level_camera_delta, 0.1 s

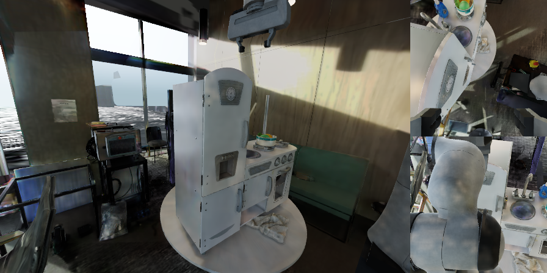R 160 -182 575, 0 100 2, 74 1 -68, 78. Camera 755, 1 23 97, 100 -2 0

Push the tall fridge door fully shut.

R507502482497499499500
